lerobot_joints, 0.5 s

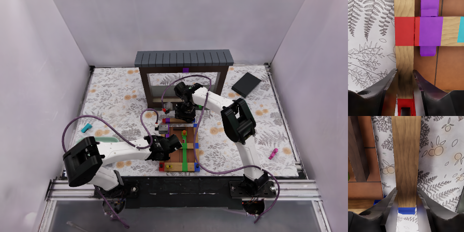R joints 38 128 102 -55 -11 -51, 351 -29 28, 0 25 -97, 100 -1 0, 22. L joints -63 82 43 -37 -26 -58, 158 104 33, 49 2 -87, -1 -100 -2, 20. Camera -179 23 949, 51 2 -86, 0 -100 -2
{"right_j1.pos": 37.7, "right_j2.pos": 127.9, "right_j3.pos": 102.5, "right_j4.pos": -55.5, "right_j5.pos": -11.3, "right_j6.pos": -50.9, "right_grip.pos": 24, "left_j1.pos": -63.1, "left_j2.pos": 82.4, "left_j3.pos": 43.4, "left_j4.pos": -37.4, "left_j5.pos": -26.5, "left_j6.pos": -58.4, "left_grip.pos": 21}

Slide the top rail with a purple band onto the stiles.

{"right_j1.pos": 37.7, "right_j2.pos": 127.8, "right_j3.pos": 102.4, "right_j4.pos": -55.4, "right_j5.pos": -11.9, "right_j6.pos": -51.3, "right_grip.pos": 0, "left_j1.pos": -63.2, "left_j2.pos": 83.2, "left_j3.pos": 42.2, "left_j4.pos": -37.9, "left_j5.pos": -25.5, "left_j6.pos": -58.8, "left_grip.pos": 0}
